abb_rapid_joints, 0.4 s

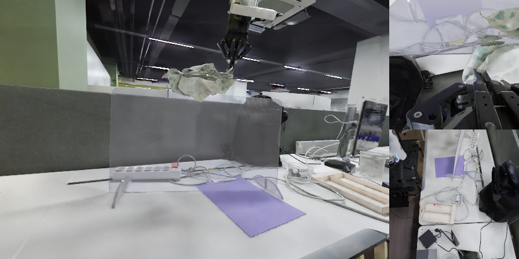R joints 0 -10 -3 -112 -4 121 14, 586 -43 505, 30 -7 -95, 27 96 1, 4. Camera 53 327 330, 91 -40 -12, -39 -92 5
MoveAbsJ [0.4,-9.6,-3.3,-112.4,-3.8,120.8,14.0], vmax, fine, tool0;
g_MoveTo 4.0;

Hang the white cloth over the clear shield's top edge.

MoveAbsJ [0.4,-8.9,-3.6,-110.5,-5.2,118.2,15.6], vmax, fine, tool0;
g_MoveTo 0.6;
